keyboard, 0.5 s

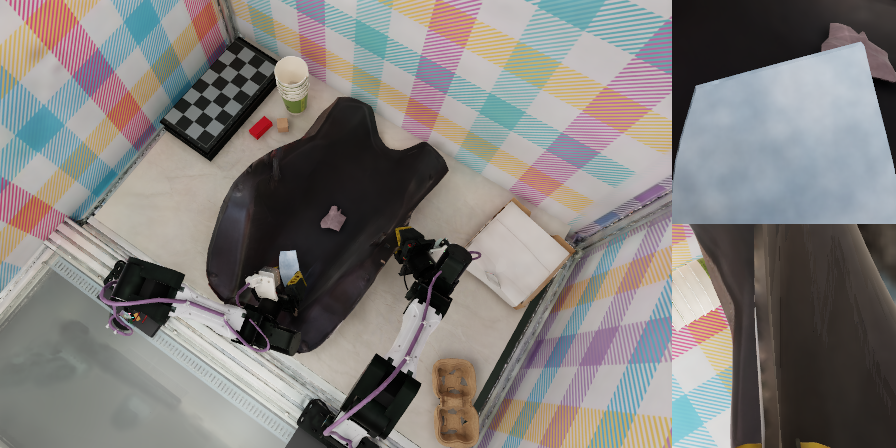R 151 1128 323, -40 41 82, -19 84 -51, 8. L -118 1215 243, 36 32 87, 90 -36 -24, 56. Camera 1293, 0 96 29, 100 0 0

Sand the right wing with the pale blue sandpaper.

R> x8 L> d36 r83 s24 k2 e4 l9 x39
